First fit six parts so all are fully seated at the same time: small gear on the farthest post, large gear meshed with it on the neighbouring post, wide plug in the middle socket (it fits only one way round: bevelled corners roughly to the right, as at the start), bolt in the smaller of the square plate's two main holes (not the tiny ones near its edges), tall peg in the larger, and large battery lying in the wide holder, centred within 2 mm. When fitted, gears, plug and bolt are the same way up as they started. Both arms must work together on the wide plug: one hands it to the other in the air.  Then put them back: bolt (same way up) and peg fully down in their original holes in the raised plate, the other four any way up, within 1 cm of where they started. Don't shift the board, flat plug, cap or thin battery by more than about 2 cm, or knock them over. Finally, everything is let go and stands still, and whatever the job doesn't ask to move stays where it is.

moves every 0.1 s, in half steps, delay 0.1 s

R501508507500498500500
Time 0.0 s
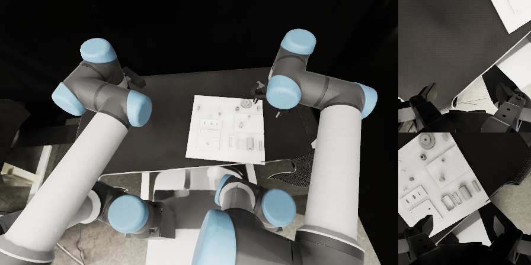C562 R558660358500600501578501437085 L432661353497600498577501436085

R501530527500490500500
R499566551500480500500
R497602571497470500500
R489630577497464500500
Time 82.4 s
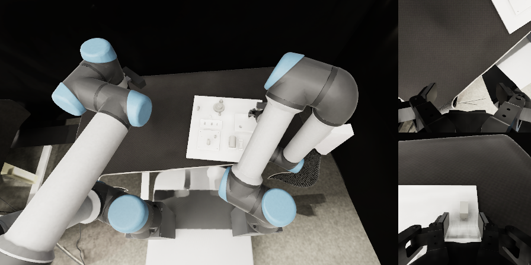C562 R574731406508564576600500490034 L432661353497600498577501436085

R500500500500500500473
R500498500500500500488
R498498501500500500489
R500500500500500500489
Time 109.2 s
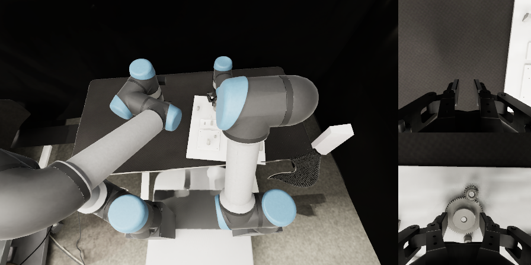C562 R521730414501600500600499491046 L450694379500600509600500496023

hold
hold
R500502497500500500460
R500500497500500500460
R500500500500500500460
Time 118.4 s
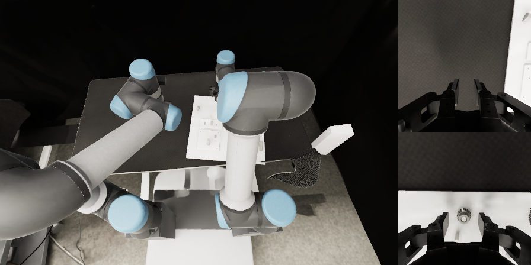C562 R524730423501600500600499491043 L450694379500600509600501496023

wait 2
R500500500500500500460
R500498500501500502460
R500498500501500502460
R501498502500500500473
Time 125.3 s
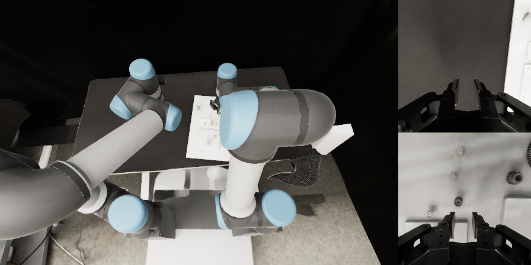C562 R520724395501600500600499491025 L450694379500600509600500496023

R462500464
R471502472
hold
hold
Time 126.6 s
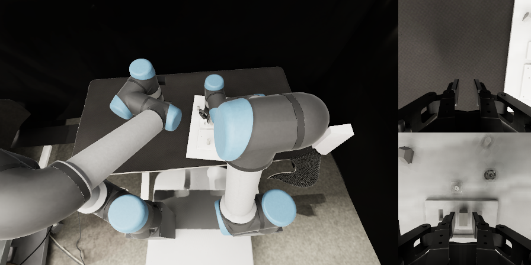C562 R511729388501600500600499491025 L450694379500600509600500496023

hold
hold
hold
R499500498500500500475
R499500498500500500475
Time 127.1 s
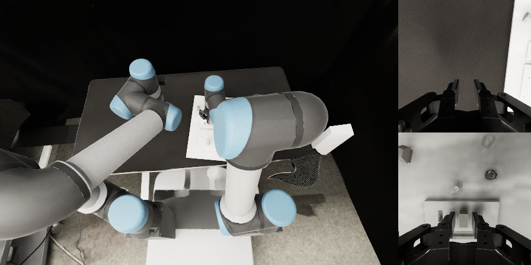C562 R511730387501600500600499491025 L450694379500600509600500496023

R500500500500500500476
R500500500500500500488
R500500500500500500488
R500500500500500500488
R500498503
R500496503
R500488503
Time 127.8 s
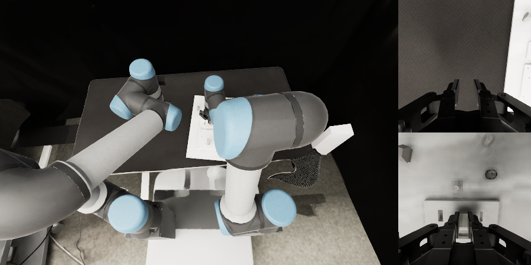C562 R511730387501600500600499491012 L450694379500600509600500496023

R500482503
R500470503
R500466503
R498462504
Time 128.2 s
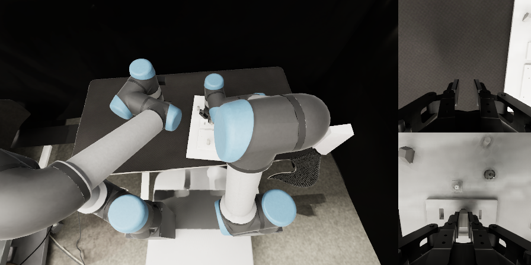C562 R511727387501600499600499491012 L450694379500600509600500496023

R499462506
R499464506
R501476504
R501488504
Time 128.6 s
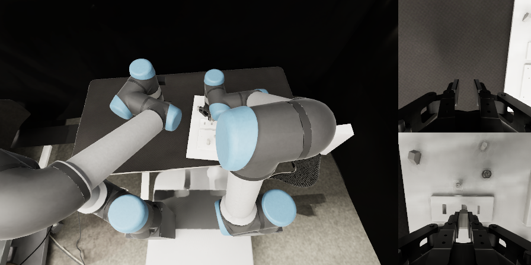C562 R511721387501600499600499491012 L450694379500600509600500496023

R501494504
R501494504
R501494504
R500496503
hold
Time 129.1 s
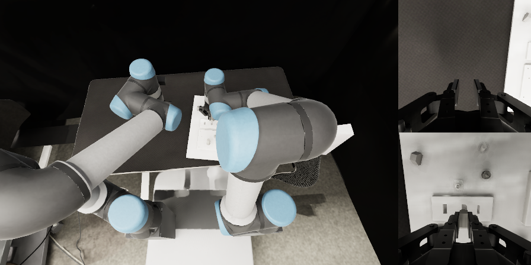C562 R510721387501600500600499491012 L450694379500600509600500496023

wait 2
R525500519
R590502557
R679504596
R753508609
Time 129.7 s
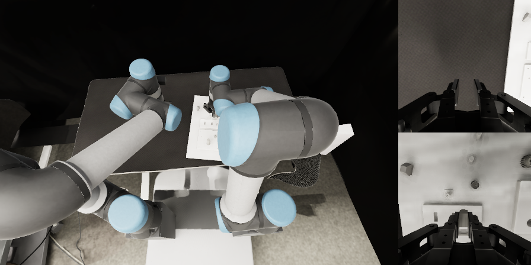C562 R520721394501600500600499491012 L450694379500600509600500496023

R786512594497502500490
R765514560
R687512529
R587508508
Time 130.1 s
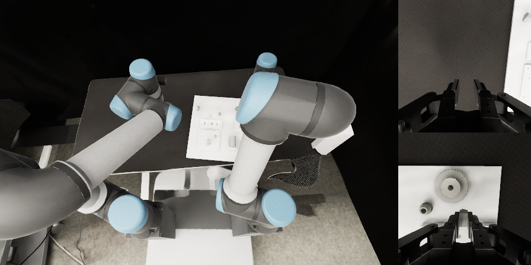C562 R568722409501600500599499490012 L450694379500600509600500496023

R521506501
R499504498
R499504498
hold
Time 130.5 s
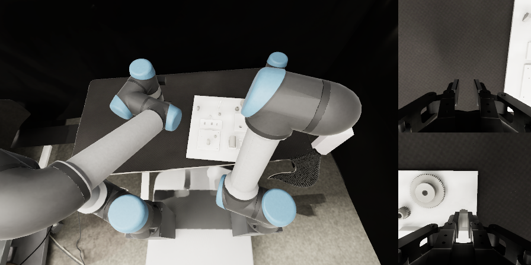C562 R575722410501600499599499490012 L450694379500600509600500496023

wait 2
R500510500
R500520500
R499524498
R499522498
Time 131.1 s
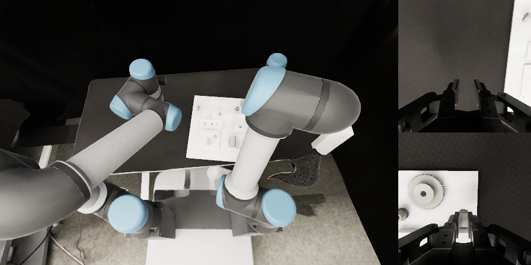C562 R575725410501600499599499490012 L450694379500600509600500496023

R500520497
R500520497498500501490
R499518496
R499514496
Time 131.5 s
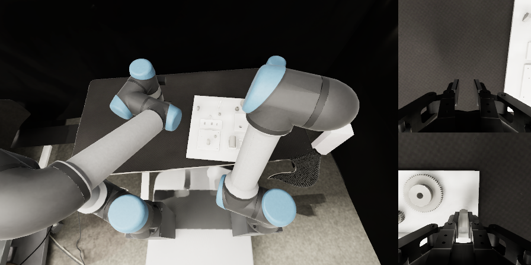C562 R575728410501600499600499490012 L450694379500600509600500496023

R500510497
R500510497
R500508497
R500504497
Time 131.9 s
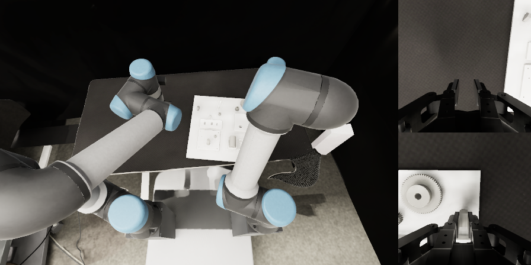C562 R575729410500600499600499490012 L450694379500600509600500496023

hold
hold
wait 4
R500500500500500500514
R500500500500500500511
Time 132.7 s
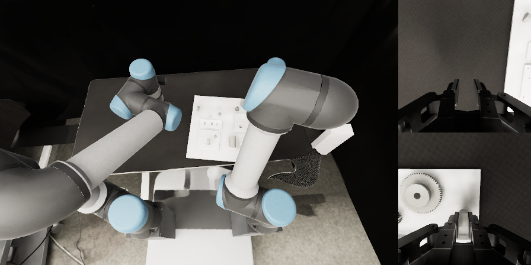C562 R575730410500600499599500490012 L450694379500600509600500496023

R500500500500500500511
hold
R500488500
R500476500
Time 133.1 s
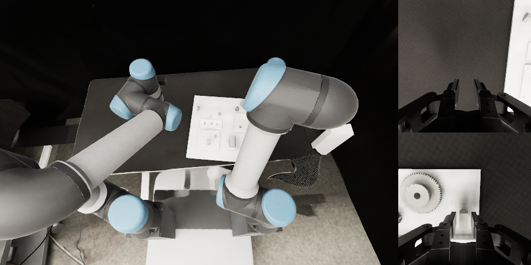C562 R575729410500600499599500490023 L450694379500600509600500496023

R500466500
R500474503
R501484504
R501492504
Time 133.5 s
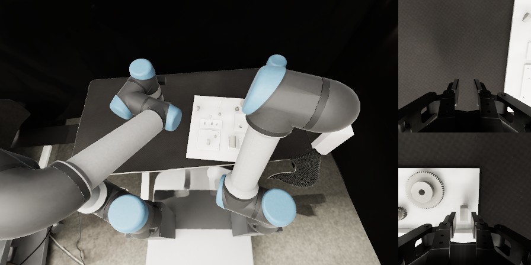C562 R574726409500600498599500490023 L450694379500600509600500496023

R501494504
R501494504
R500496503
hold
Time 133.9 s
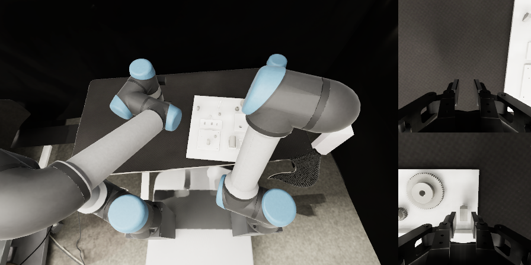C562 R575725410500600498599500490023 L450694379500600509600500496023

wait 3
R466498489
R383494454
R284490399
R229492341503498500500
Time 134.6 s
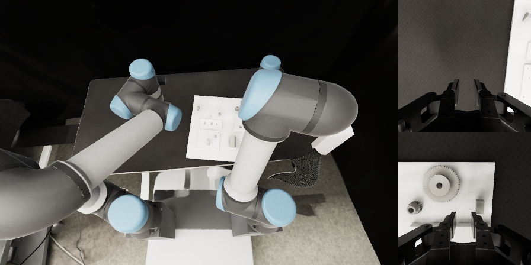C562 R556724402500600498599500490023 L450694379500600509600500496023

R322496383
R345502367
R368504360
R370506353
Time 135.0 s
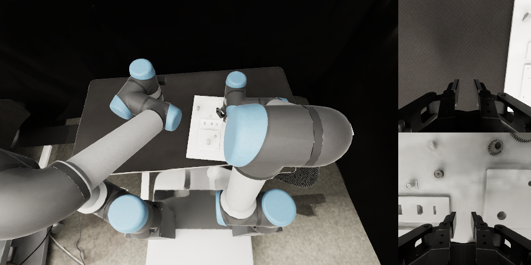C562 R526723381500600500600500491023 L450694379500600509600500496023

R447504429
R488504481
R500502497
R500502497
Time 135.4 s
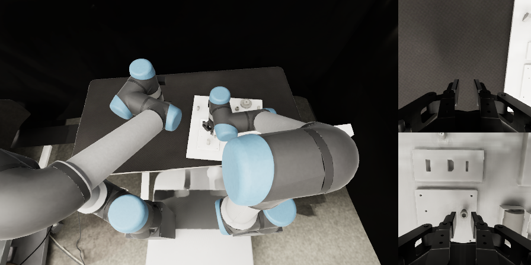C562 R515724367500600500600500491023 L450694379500600509600500496023

R500502497
R500504497
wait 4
R502512499
R500530497
R500538497
R499526498
R500508500
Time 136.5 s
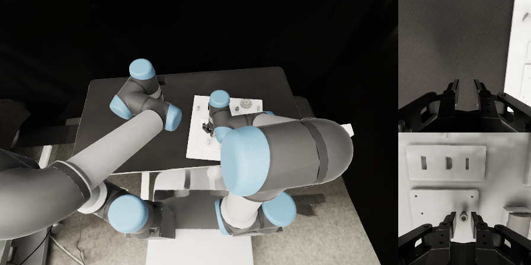C562 R515729367500600500600500491023 L450694379500600509600500496023

hold
hold
hold
R501500502502500499477
R501498502502500499477
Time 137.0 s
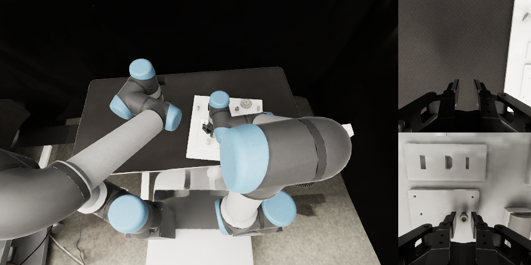C562 R515729367500600500600500491022 L450694379500600509600500496023

R500498500500500500478
R499500498500500500489
R500500500500500500488
R500500500500500500488
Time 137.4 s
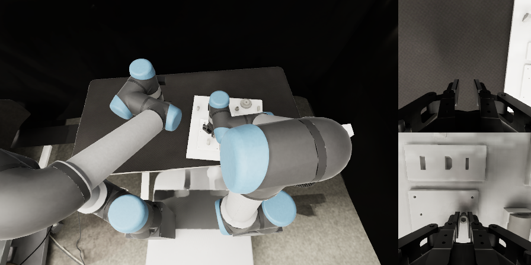C562 R515729367500600500600500491011 L450694379500600509600500496023

R500498503
R500496503
R500488503
R500482503
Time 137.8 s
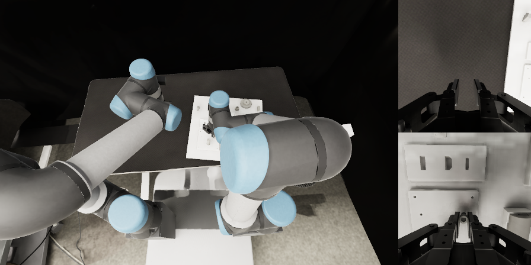C562 R515728367500600500600500491011 L450694379500600509600500496023

R500472503
R500468503
R500468503
R500480503
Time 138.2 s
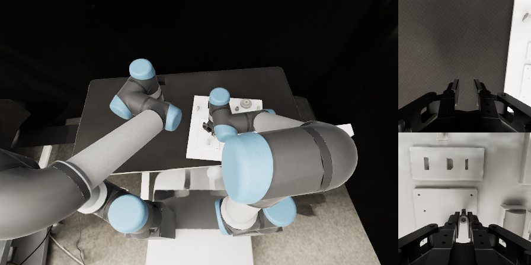C562 R515724367500600499600500491011 L450694379500600509600500496023

R500490503
R500496503
R500496503
hold
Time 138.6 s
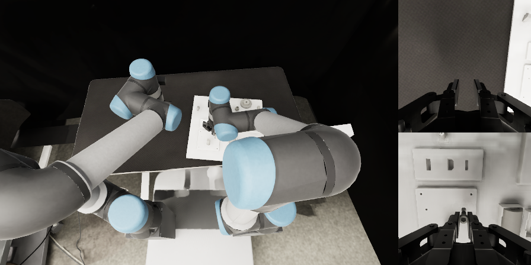C562 R515722367500600500600500491011 L450694379500600509600500496023

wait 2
R516500518
R560500557
R621500603
R675502627
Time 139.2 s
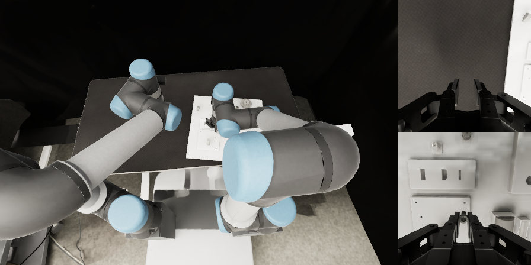C562 R521722373500600500600500491011 L450694379500600509600500496023

R703506620
R694508595
R638508557
R566506522
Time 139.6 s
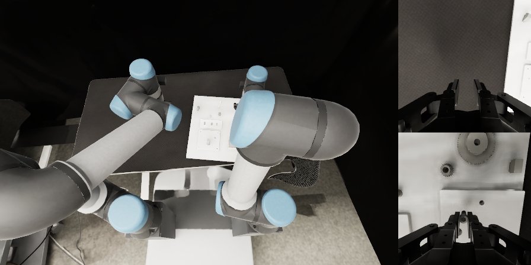C562 R555722393500600500600500491011 L450694379500600509600500496023

R517506502
R502504499
R502504499
R502504499
R500506497
R500504497
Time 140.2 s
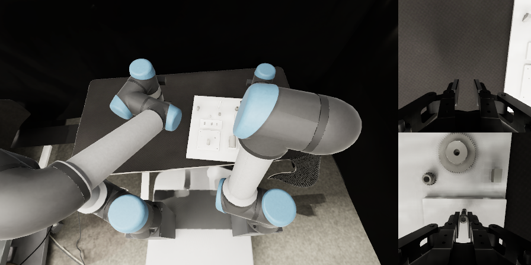C562 R560723395500600500600500491011 L450694379500600509600500496023

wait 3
R500504500
R502506499
R502508499
R500506497
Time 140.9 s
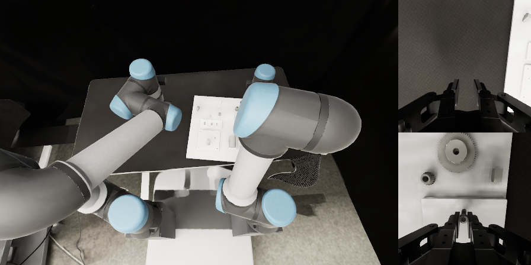C562 R560723395500600500600500491011 L450694379500600509600500496023

R499506498
R499506498
R500506500
R500504500
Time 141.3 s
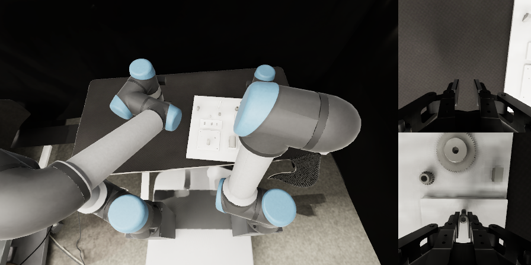C562 R560724395500600500600500491011 L450694379500600509600500496023

R499504498
R499506498
R499506498
R500506500
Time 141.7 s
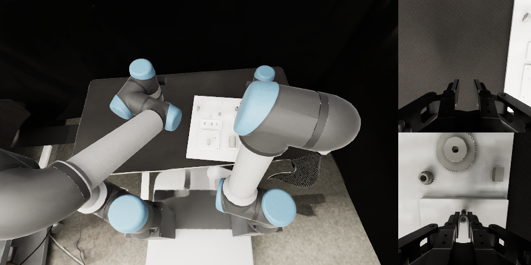C562 R560725395500600500600500491011 L450694379500600509600500496023

R499506498
R499508498
R499506498
R499504498
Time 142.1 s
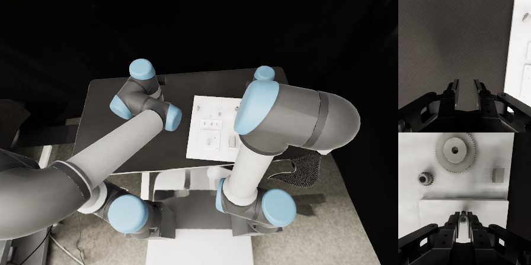C562 R560726395500600500600500491011 L450694379500600509600500496023

R498502497
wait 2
R499506498
R499510498
R499512498
R499510498
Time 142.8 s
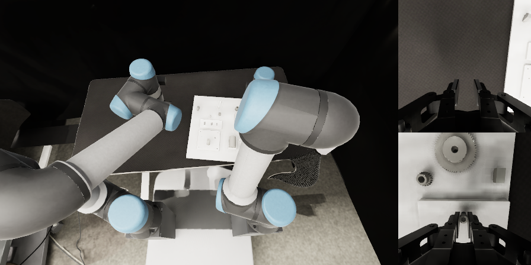C562 R560727395500600500600500491011 L450694379500600509600500496023

R499510498
R499508498
R499506498
hold
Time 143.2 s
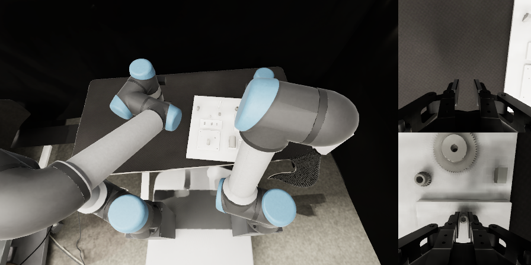C562 R560728395500600500600500491011 L450694379500600509600500496023

hold
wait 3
R499500498500500500514
R499500498500500500511
R499500498500500500511
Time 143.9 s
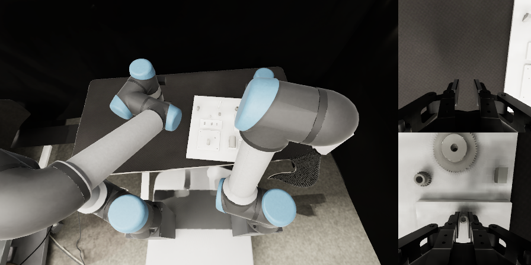C562 R560728395500600500600500491015 L450694379500600509600500496023

hold
R500486500500500500506
R501474502500500500506
R500468503500500500506
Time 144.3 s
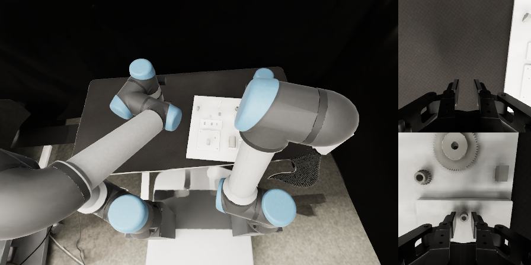C562 R560728394500600499600500491026 L450694379500600509600500496023

R502478506
R502488506
R502492506
R502492506
